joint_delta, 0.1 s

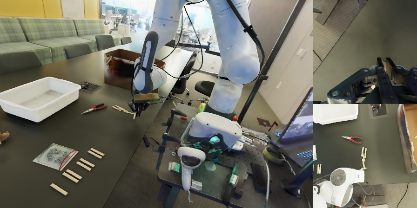R joints 3 32 -5 -147 12 178 32, 407 -33 57, -1 0 -100, 71 70 -1, 9. Camera 89 662 599, 25 -82 -51, -91 -38 16

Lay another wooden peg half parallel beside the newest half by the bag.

R499503502503500504500491
